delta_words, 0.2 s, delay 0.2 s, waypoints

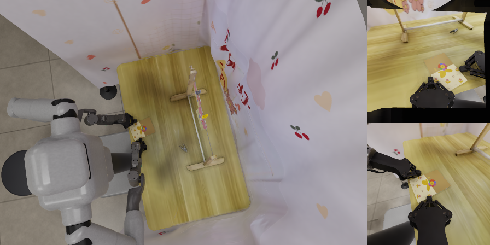R -252 1435 82, 2 54 84, 100 0 -3, 0. L -283 1435 190, 84 54 4, 4 1 -100, 0. Camera 1446, 0 99 12, 100 0 0

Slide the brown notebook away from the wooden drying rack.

R left 15 near 5 tipaway 0 open 1 L left 10 near 5 tipaway 0 open 1
